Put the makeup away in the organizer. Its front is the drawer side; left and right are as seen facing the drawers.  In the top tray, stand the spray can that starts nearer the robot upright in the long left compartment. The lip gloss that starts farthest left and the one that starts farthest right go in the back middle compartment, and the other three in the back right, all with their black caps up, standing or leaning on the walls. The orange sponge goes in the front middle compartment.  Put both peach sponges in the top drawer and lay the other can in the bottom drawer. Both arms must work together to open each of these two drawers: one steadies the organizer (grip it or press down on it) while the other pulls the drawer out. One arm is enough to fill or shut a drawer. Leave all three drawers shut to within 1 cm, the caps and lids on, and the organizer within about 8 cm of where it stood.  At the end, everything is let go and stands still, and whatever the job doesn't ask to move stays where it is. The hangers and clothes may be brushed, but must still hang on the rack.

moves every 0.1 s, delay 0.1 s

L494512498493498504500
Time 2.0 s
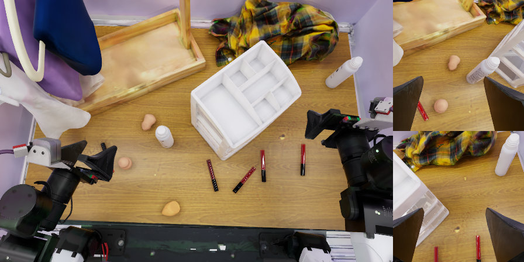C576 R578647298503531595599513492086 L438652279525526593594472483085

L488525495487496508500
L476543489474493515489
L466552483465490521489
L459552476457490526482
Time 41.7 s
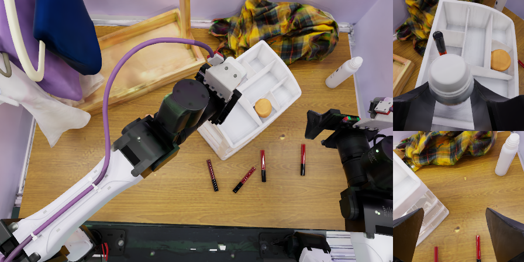C576 R578647298503531595599513492086 L516637309563534570574501433045

L494496501501499499519
L494496501
L495497500
L496499500
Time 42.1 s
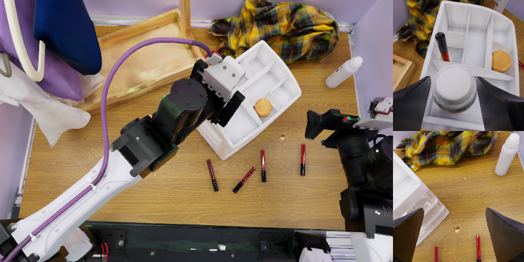C576 R578647298503531595599513492086 L515635310563532571575501434064

hold
L499502500
L500502501
hold
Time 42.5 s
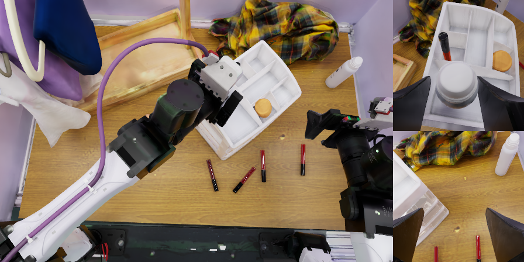C576 R578647298503531595599513492086 L514635309562532571575501434064

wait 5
R494502499502495500500 L496501495499500501500
R487505499503489500500 L491500489497500502500
R478518492505480499487 L478496475495499505500
R472530486507473499487 L465490461492498507500
R469544476508470498478 L462489450490499508495
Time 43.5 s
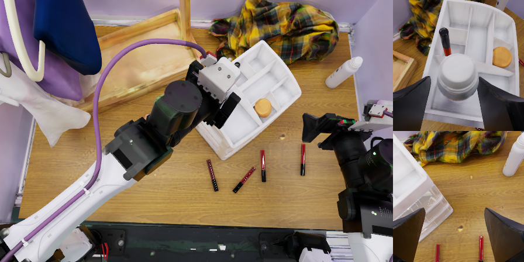C576 R574653295491530595599514504074 L510634306562535570575502434064

R466549470509467498486 L465491445488499509495
R464536471513468498484 L486502451487503509493
R464521474516469499492 L508512457486506510500
R461491482524470498487 L538513468489509508490
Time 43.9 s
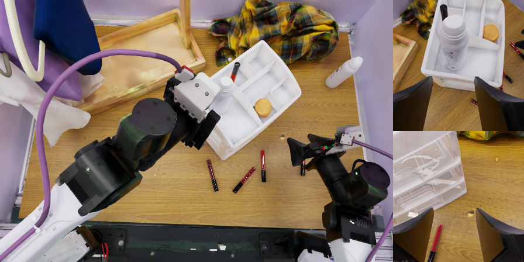C576 R565670285466526591594515531054 L503628291562543566573500432057

R459472486529470498491 L559511475492512506492
R461463495529474497491 L572519488494511506487
R464466502527478497500 L574526497496509507492
R465486508516482499500 L556534504496505508491
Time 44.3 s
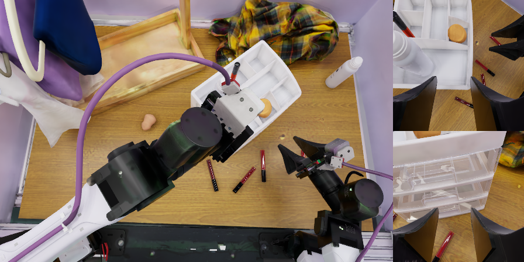C576 R556663283446504584584501554042 L524630286568548555564499423042

R467507513507485500500 L539539506496502508500
R474517511499490501500 L520536505496500508500
R481516507498493501500 L512527504497499506500
R490506502500497501500 L508520504498499505500
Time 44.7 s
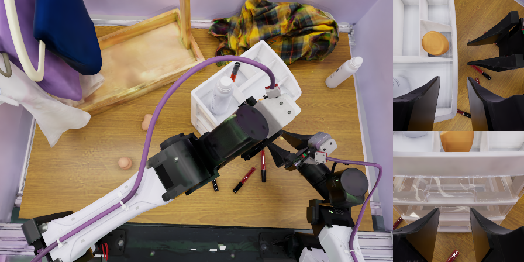C576 R547668287435504575576502565042 L533642287566555551561500421038

R495499500 L507518503499499505500
R497500499 L507519503498499505500
R498502498 L508520503498499505500
R498504498 L507521504498499505500
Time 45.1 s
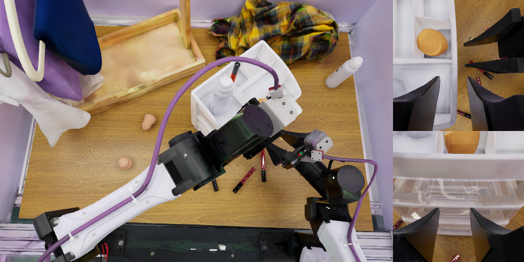C576 R546666288434502575575500566042 L535646288564558550561500421038

R498505498 L507522503498499505500
R498505498 L506520503498499505500
R499504498 L507519502499499505500
R500502499 L506514502499499504500
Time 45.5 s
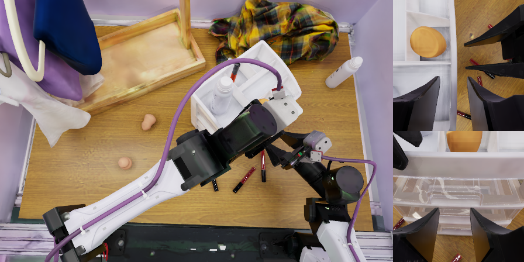C576 R546667287433502574575501567042 L536651289563561549561500421038

L504509501500499503500
L503505501
L503503500
L503503500500499502462
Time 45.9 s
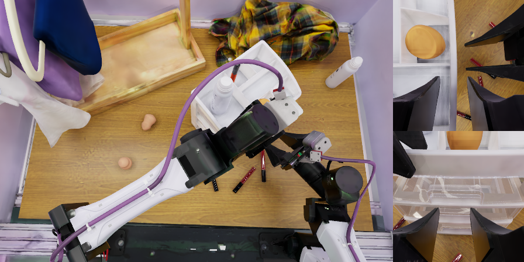C576 R546667287434502575575501566042 L536653289562562548561501421038

L503503501500499502462
L502504501500499502476
L501505501500499502492
L501504501500500501492
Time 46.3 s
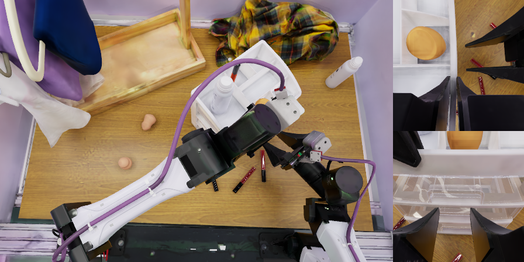C576 R546667287434502575575501566042 L537652290561562549562501421009

L500504501500500501492
L500504501
L501504500
L501504500
L500504501
L500504501
L500504501
L501504500
L501504500
L501504500
L501504500
L500504500
L500504500
L500504500
R496498505498502498500 L500502500
R493496510497505497500 L500500500
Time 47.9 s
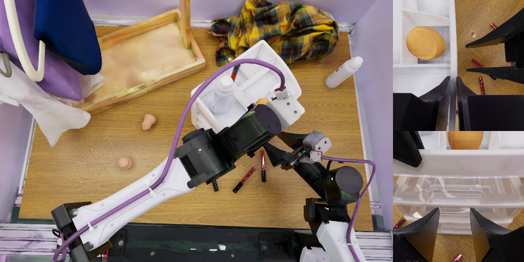C576 R546668287434503575575502566042 L537652290561562550562502422008

R489495515497505497500
R491490520500504498500
R495489521502504498500
R497491519503503499500
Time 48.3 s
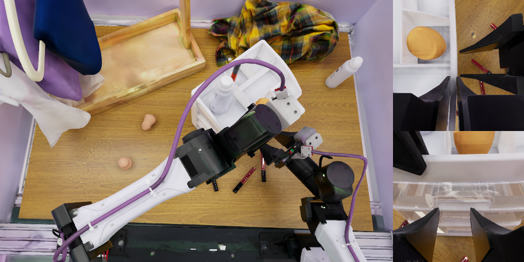C576 R542669289435508576576504564042 L537652290561562550562502422008

R498489514504502499500
R498484512506501499500 L499500498
R497485511507500500500 L499500497
R496487511507500500500 L499500497
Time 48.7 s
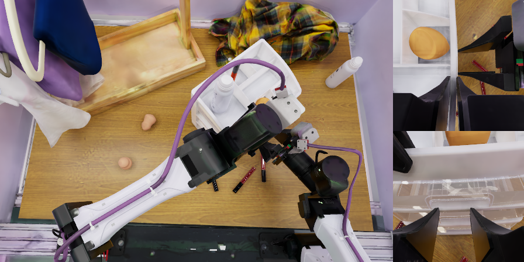C576 R542671291437511577578506563042 L537652290560561551563502422008

R496489511507500500500 L499500497
R496491510507500500500 L498500497
R497491509506500500500 L499500495
R497492507506500500500 L499500494
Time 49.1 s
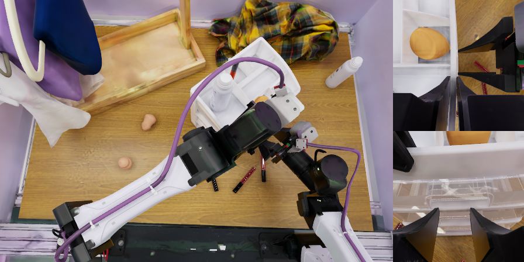C576 R541671292437509577578504563042 L536652292560561552564503423009

R498492506505500500500 L500500493
R498493505504500499500 L500500492
R498493505504500499500 L500500492
R498493505504500499500 L500500492
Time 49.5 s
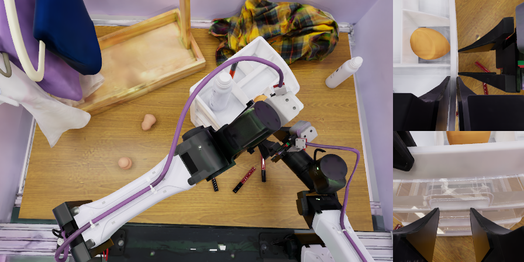C576 R541671292437508577577504563042 L536652292560561552564503423009

R499493505504500499500 L500500492
R499493505504500500500 L500500492
R499493504503500500500 L501500492
R500494503 L501500492
R500494503 L502500491
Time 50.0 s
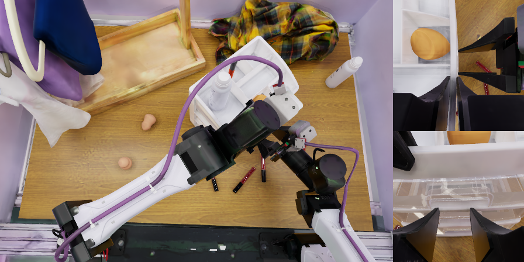C576 R541671293436508577577503564042 L536652293559561552564503423009

R500494503 L502500492
R500494503 L502500492
R500494503 L502500492
R500494503 L502499493
R500494503 L502499493
R500494503 L502499493
R500494503 L502499493
R500494503 L502499494
R500494503 L502499494
R500494503 L502499494
R500494503 L502499493
R500494503 L502499493
R501497502502501500536 L501500497500501500492
R502500501502501500536 L500500500500500500492
R501502495501498500525
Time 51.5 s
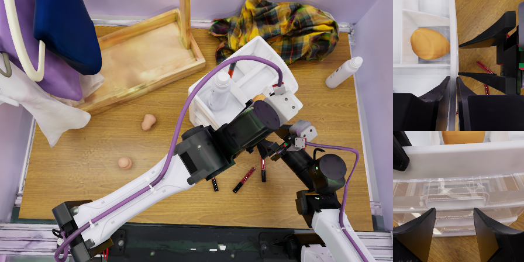C576 R542671294440507579580501560076 L535652292558562552564504424009

R498505486499494501500 L503501500
R504507475497493501500 L503501500
R511509464496492501500 L503501500
R518509456495492502500 L502501502
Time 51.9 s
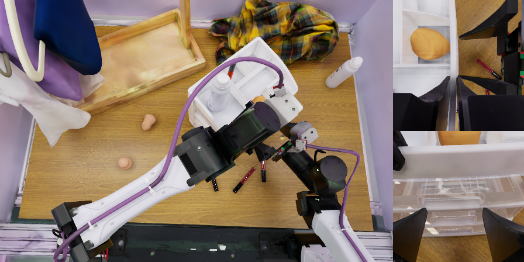C576 R543670291438505578578500562077 L536652290559563551563504422009

R521513452493492502500 L499501507
R520518452491492502500 L497501511502497499492
R518520452490492502500 L496501512502496500492
R515521454490492503500 L496501511502496500492
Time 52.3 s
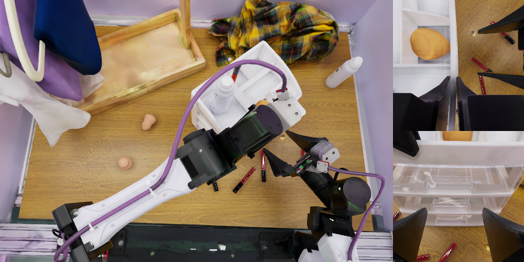C576 R553666281438502579579495562077 L537652289560563549561503421008

R512522457490492504500 L496501511502497500492
R509523463490493504500 L496500511502497500492
R508520468491495505500 L497501510502497500492
R504517475492496505500 L498501508502497500492
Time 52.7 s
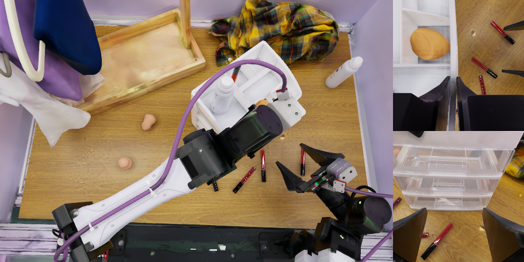C576 R561667273439504580579494561077 L537652289560563549561503421008

R502513481493497505500 L498501508502497500492
R496511485494495505500 L498501508501497500492
R494509488495496505500 L498500507
R494507490495496505500 L498501507
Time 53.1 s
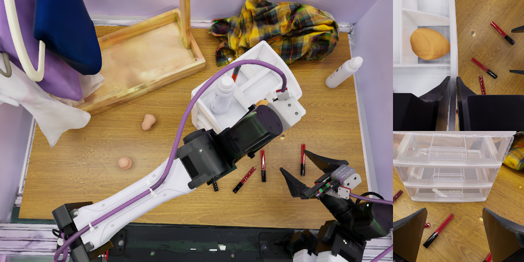C576 R562669270440505580579495561077 L537652289561563549562502421008

R495506491496497505500 L498500507
R495507492495497505500 L499500506
R495507492495497505500 L499500506
R496506493495497505500 L499500506
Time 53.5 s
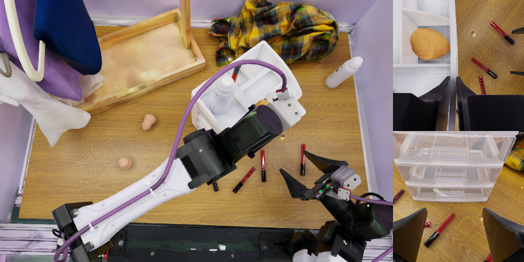C576 R562669270438505579579497562077 L537652289561562549562502421008

R497505494496498504500 L499500505
R498503496498499502500 L498500504
R498502498 L498500503
L497500502
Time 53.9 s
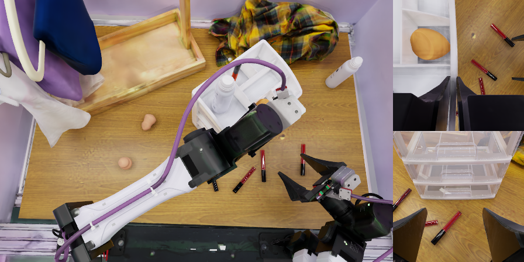C576 R561670268437505577578501563077 L537652290561562550562502422008

L497500502
L497500502
L497500502
L497500501
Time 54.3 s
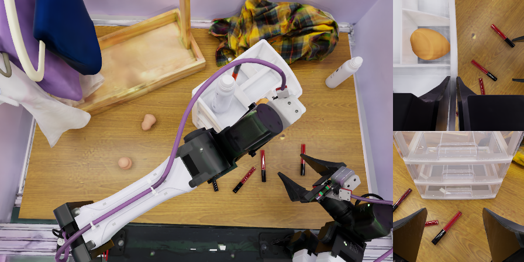C576 R561670268437505577578501563077 L537652290561562550563502422008

L497500501
R501502501 L496501500
L497501500
L497501500
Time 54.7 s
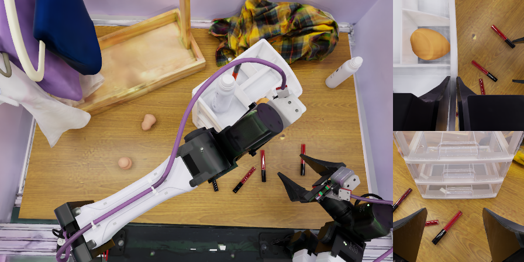C576 R561670268437505577578501563077 L537652290561562550563502422008

R501499501 L497500500
R501499501 L497501500
R503495508501504499492 L498500500
R504492515502507499492 L500500500500500500492
R497486527503508499486
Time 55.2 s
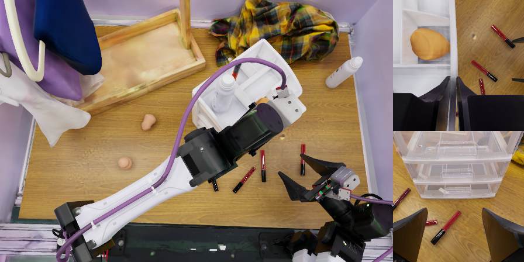C576 R561670269439505579579499562070 L537652290561562550563502422008

R491481536503508500491
R478480544502506501485
R472477550503505501490
R472475549505504500485
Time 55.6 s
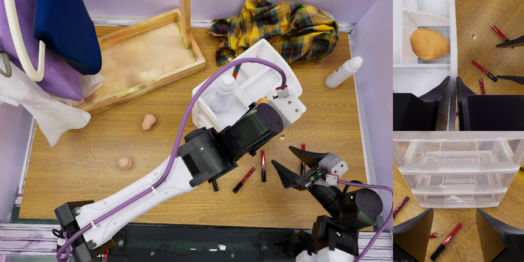C576 R552670278436508576577503564053 L537652290561562550563502422008

R477475546507504500491
R486480535507505501494
R490482526506503501500
R495480518507503501500
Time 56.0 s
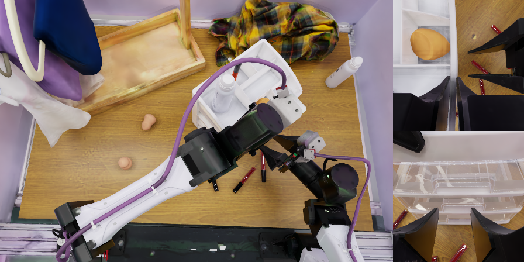C576 R544673286435512575576505565044 L537652290561562550563502422008

R499476514508502501500
R500475511508502501500
R500476510507501501500
R499478509506501501500
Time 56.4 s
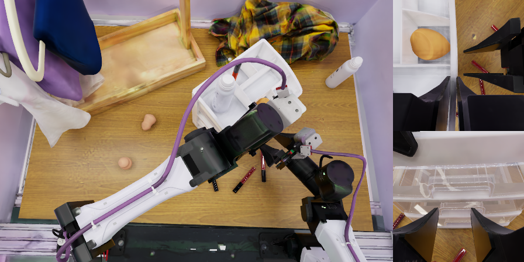C576 R544672288437511576577504563044 L537652290561562550563502422008

R499478508506500501500
R499482507505500501500
R499489503503500501500
R499496501
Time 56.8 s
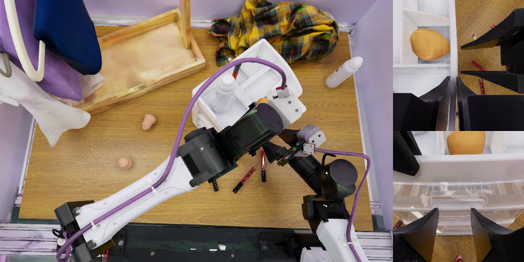C576 R544667290437507577577501563044 L537652291561562550563502422008

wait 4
R500500501
R500499502501501500500
R499500504
R498501506
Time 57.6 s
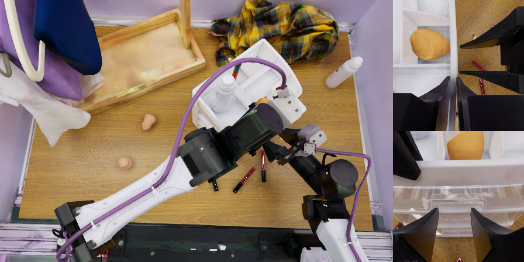C576 R544666290437506577578501563044 L537652291561562550563502422008

R497503507
R496502508
R495501509
R495499509
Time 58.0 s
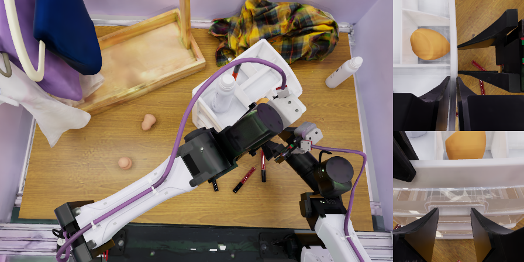C576 R542668292437507577577502563044 L537652291561562550563502422008

R496501508
R497503506
R498503504
R499504502500500500500
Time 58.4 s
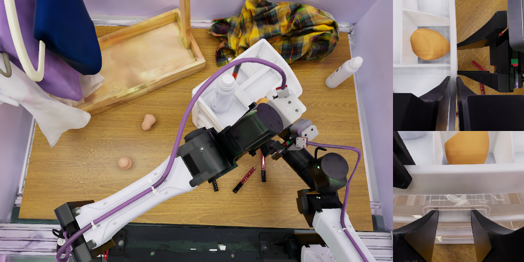C576 R541669294437506577578501563044 L537652291560562551563502422008

R500504501
R500504500 L501500498
R500504499 L501500498
R500504499 L501500498
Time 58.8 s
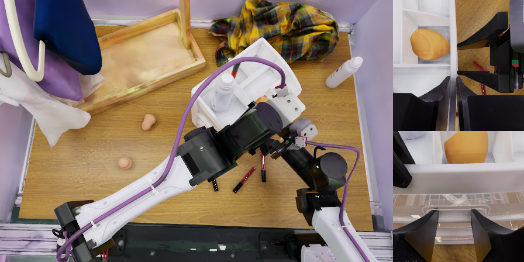C576 R541669295437506577578501563044 L537652291560561551563502423008

R500504499 L501500498
R500504499 L501500498
R500504499 L501500498
R500504499 L501500498
R500504499 L501500498
R500504499 L501500498
R500504499 L501500498
R500504499 L501500497
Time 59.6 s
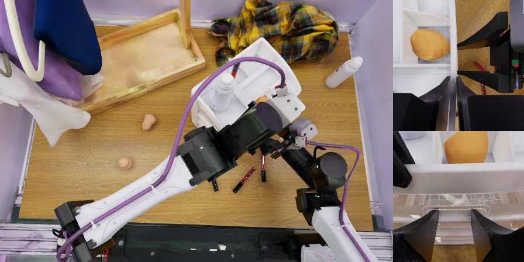C576 R541669295437505577577501563044 L537652291560561551564502423008

R500504499 L501500498
R501502500499500500534 L501500499
R502500501499500500534 L500500500500500500492
R503502495498499500524
R503504490496497500512
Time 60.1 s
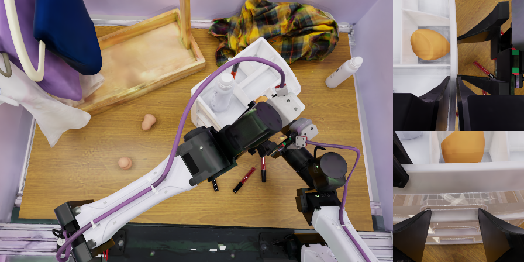C576 R541669295438505578578500562065 L537652292560561551564502423008

R508506479495495500512
R512508468494494500512
R518508459495493501512
R521508455495493501512
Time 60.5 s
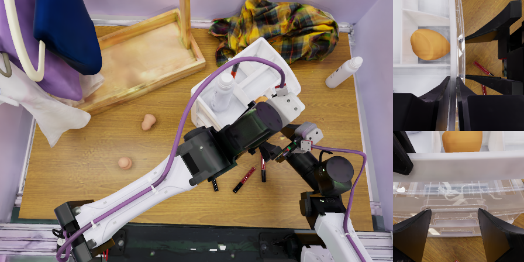C576 R546669290437507578578501563065 L537652292560561551564502423008

R520507455496493502512
R519506456496493502512
R516505460497494502512
R514504463498494502512
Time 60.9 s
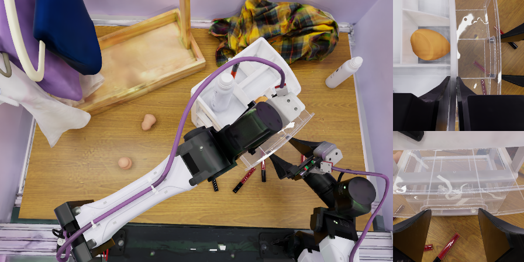C576 R555669279438507578578501562065 L537652292560561551564502423008

R512502470499495502512
R511499475500496501512
R508498482501497500512
R506497487501498500512
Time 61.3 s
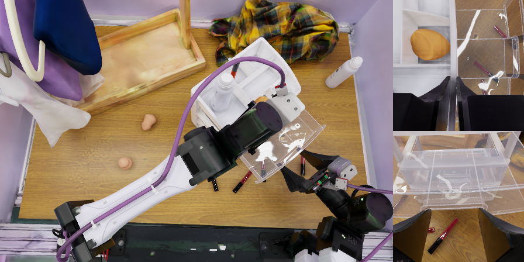C576 R561669272439506579579502561065 L537652292560561551564502423008

R502497492501498500512
R499497495501497500512
R498497496501497500512
R498497496501498500512
